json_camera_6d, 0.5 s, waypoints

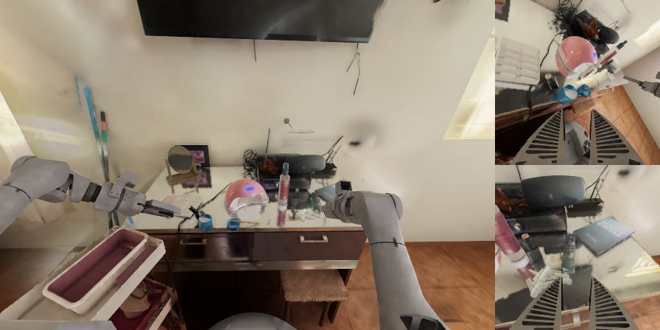R 348 192 845, 13 25 96, 99 8 -15, 49. L -271 174 727, 71 38 59, 70 -38 -60, 47. Base. Camera 626, 0 -89 -45
{"right": {"position": [0.348, 0.192, 0.845], "rotation": [0.110, -0.966, 0.233, 0.985, 0.076, -0.153], "gripper": 0.049}, "left": {"position": [-0.271, 0.174, 0.727], "rotation": [0.000, -0.843, 0.537, 0.703, -0.382, -0.600], "gripper": 0.047}, "base": [0.000, 0.000, 0.000]}

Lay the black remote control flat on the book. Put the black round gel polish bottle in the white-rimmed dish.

{"right": {"position": [0.348, 0.192, 0.846], "rotation": [0.110, -0.966, 0.232, 0.985, 0.076, -0.153], "gripper": 0.050}, "left": {"position": [-0.270, 0.174, 0.727], "rotation": [-0.002, -0.842, 0.539, 0.701, -0.386, -0.600], "gripper": 0.047}, "base": [0.024, 0.002, 0.000]}
